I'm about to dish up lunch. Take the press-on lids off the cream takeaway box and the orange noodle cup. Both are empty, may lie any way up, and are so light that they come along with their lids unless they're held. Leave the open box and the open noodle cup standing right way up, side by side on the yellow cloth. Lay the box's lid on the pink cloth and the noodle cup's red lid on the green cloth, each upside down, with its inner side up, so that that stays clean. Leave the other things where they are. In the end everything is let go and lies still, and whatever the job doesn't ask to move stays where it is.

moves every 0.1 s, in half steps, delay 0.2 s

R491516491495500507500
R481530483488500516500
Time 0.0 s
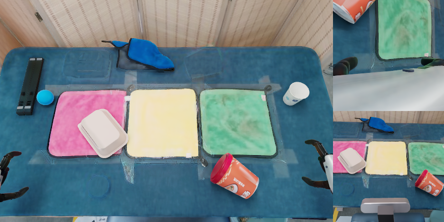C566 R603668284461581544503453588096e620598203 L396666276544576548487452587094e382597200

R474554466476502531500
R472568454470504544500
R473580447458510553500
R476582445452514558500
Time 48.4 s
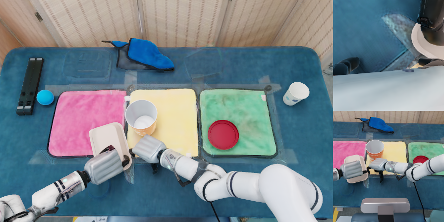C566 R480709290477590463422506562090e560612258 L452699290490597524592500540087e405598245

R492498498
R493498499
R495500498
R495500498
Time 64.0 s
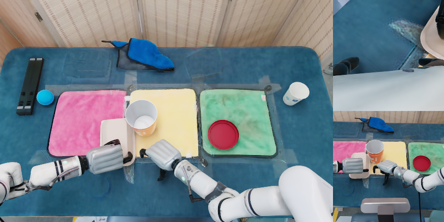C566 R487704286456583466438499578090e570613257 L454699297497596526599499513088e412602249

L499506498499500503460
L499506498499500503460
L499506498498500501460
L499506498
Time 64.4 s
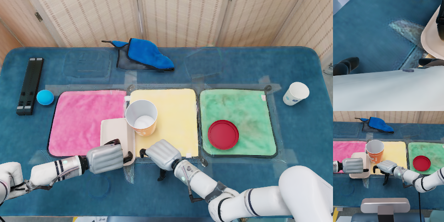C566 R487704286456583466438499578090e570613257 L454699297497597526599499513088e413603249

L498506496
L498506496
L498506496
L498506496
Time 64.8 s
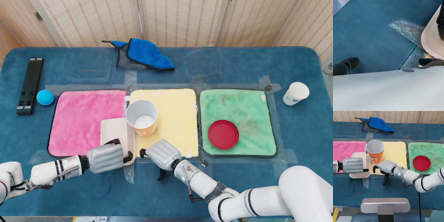C566 R487704286456583466438499578090e569613257 L455699297497597526599499513088e412602249

L498506496
L498506496
L498506496
L497496495
L495488491499498503490
R495500498499500498500 L487486484501492502490
R489502497 L481488478502486499490
R476502493498498496500 L471494468502482499490
R467504491497496495500 L468496463502480499490
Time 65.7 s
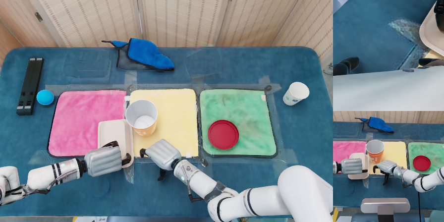C566 R486704286456583466438499578090e568613257 L452697293495596526598500518088e410599248

R476502493 L478498478499486498490
R475508491498496496500 L481500483499488498490
R471512493497496495500 L481498483502488499490
R466510489496496497500 L483502477500488500490
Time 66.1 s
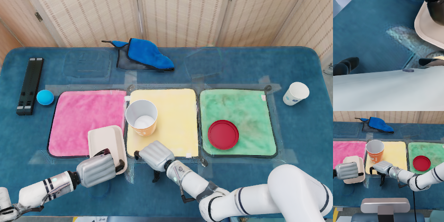C566 R481706285460585464436503577091e563613258 L447697287493596526596500528088e404597244

R481504495 L491500491502494499490
R485506494499498498500 L495502496501496497490
R485508497 L496502497
R483508494497498499500 L498502496
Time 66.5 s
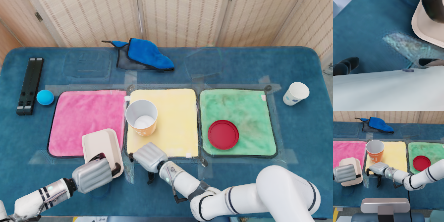C566 R477708284463585462435505576091e558613258 L445698284492596526594499533088e402597242

R485506494 L497502499501498502490
R486506496499498498500 L496502497
R486506496 L499506498
R486506496499498498500 L498508501
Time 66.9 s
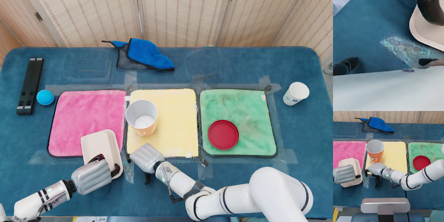C566 R474709283464585461434506575091e555614258 L444698283491596526594500534088e401598241

R492504498 L501506502
R496500497
hold
hold
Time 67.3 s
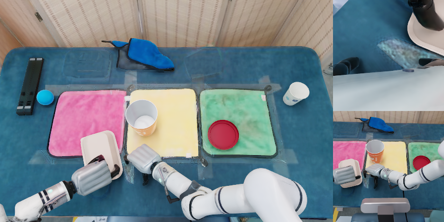C566 R473710282465585461434507574091e554614257 L444699283491596526594500534088e401599241

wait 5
R496500500 L500502500
R490502499 L500504500
R488502495 L500504500
R489502492 L500506500
R490502494 L499504498
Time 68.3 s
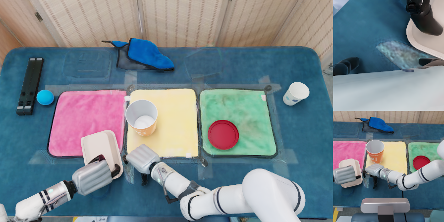C566 R471710282465585461434507574091e553614257 L444700283491596526594499534088e402599241

R491500496 L498504496
R494500497 L498504496
R491500496 L498504496
R494500497 L498504496
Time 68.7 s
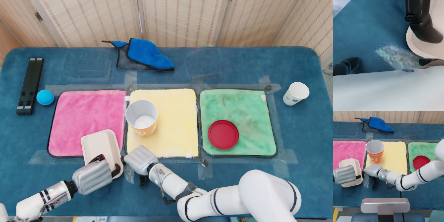C566 R470710281465585461434507575091e551615257 L444700284492596527594499534088e402599241

R495500496
R495498496
R495498496
R495500496
R495500496
R496498497
R496498497
R496498497 L499500498500498496490
R496498497 L498498496502500492490
L499498498502500495490
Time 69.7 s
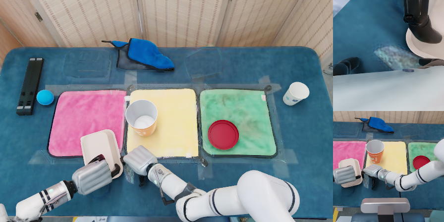C566 R469710281465585461434507575091e551615257 L444700283492596526594498535088e401600241

hold
hold
hold
hold
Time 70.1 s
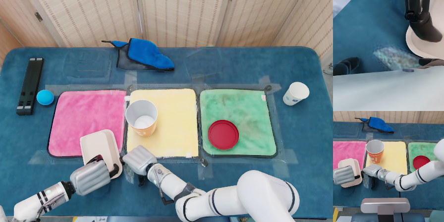C566 R469710281465585461434507575091e551615257 L443700283494596527594496535087e401602240

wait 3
L502496499502500495490
L501496497502500492490
L502496499502502492490
R501502497 L504498498
R501502497 L504498500
R501502497 L504498500
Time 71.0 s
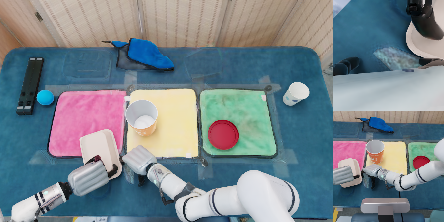C566 R469710281465585461434507575091e551615257 L443700283498596528594492534087e400603239

R501502497 L504498500
R501502497 L504498500
R501502497 L504498500
R501502497 L504498500
R501506497 L504498500
R501508497 L504496500501500497490
R501506497 L504496500
R503504496 L504498500
R503504496 L504498500
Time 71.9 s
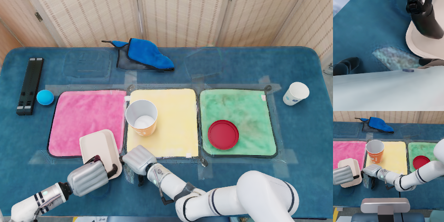C566 R469710281465585461434506575091e550615257 L442699283498596528593492535087e400603239

R503504496 L504498500
R503504496 L504498500
R503504496 L504498500
R503504496 L504498500
R503504496 L504498500
R503506496 L504496500502500495490
R503508496 L504494498502502492490
R503508496 L504496500
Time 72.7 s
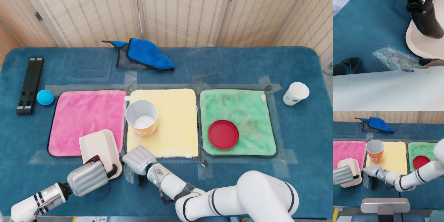C566 R469710282465585461434506575091e550615257 L442699283499596528593490535087e400604238

R503506496 L504498500
R503504496 L504498500
R503504496 L506498499
R503504496 L506498499
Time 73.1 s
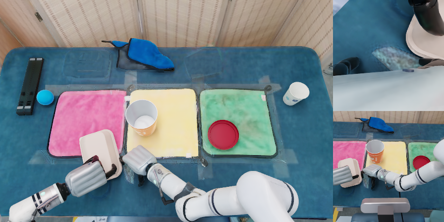C566 R469711281465585461434506575091e550615257 L442699283501596529593488534086e400606237

R503504496 L504498500
R503504496 L504498500
R503504496 L504498500
R503504496 L504496500502500495490
R503504496 L502492499504500491490
R504504495 L501490497505500488490
R504504495 L501490497505502488490
R504504500 L501490497504502486490
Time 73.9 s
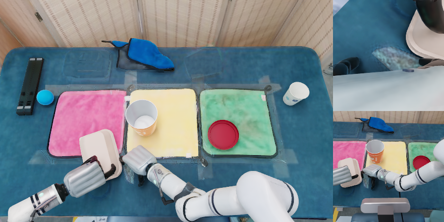C566 R469711281465585461433507574091e551616257 L441698283506595531592483534086e399609235

R505504504 L501490497504502486490
R505502504 L504492498503502494490
R505502504 L506494499
R505502504 L506494499
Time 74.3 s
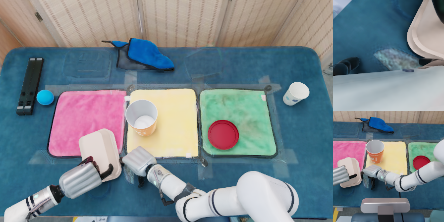C566 R469711280465585460433507574091e551616257 L440698282512594532591477533086e399612233

R505502504 L505494502
R505502504 L505494502
R505502504 L505494502
R505502504 L504494500
R505502504 L503498501
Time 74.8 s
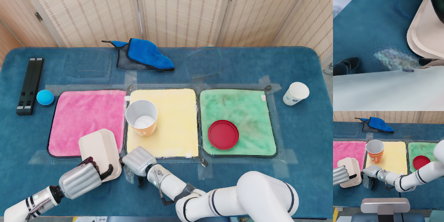C566 R469711280465585460433507574091e551616257 L441697282512594533592477533086e399612233

R505502504 L503498501
R505502504
R505502504
R505502504
R505502504
R505502504 L498494496501500493490
R505500504 L495490496504500486490
R505500504 L490488494506500485490
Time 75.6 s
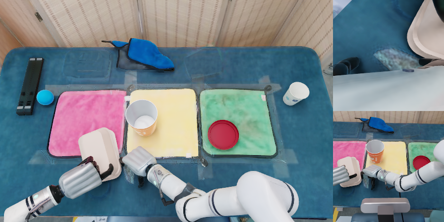C566 R469711280465585460433507574091e551616257 L441696282514593533591475533086e399613232

R505500504 L487486493504500486490
R505500504 L483482494502500492490
R506500503 L481480495503498496490
R510492506 L473476497
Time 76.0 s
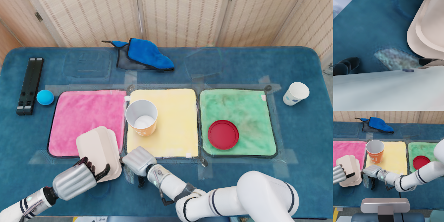C566 R469711280465585460433507574091e551615257 L440692281524590535588464531086e398617229

R513488507 L469478497
R510486506 L471484498
R505490504 L478494498
R508480507 L473490497
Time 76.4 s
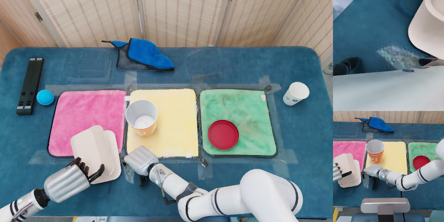C566 R471709281465585460433508574091e552613258 L437688280525590536588463531086e397614228

R516466507 L465484494
R510474510 L471490498
R502488508 L484500500
R498496501 L489504501
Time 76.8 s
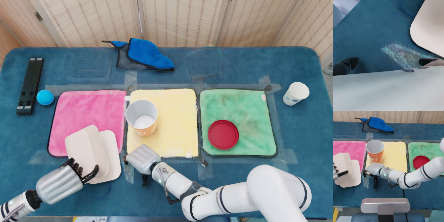C566 R473705282465585460434508574091e554611259 L433685279525590536588463531086e395612228

R498496501 L488504502
R496496502 L488504502
R496496502 L488504502
R498496501 L492502502
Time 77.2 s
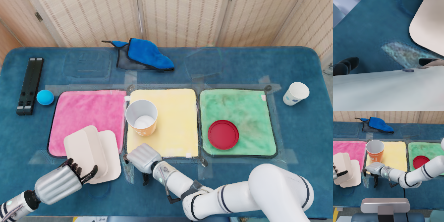C566 R473705282465585460434508574091e555610259 L433685279525590536588463531085e395612228

L495502503
hold
hold
hold
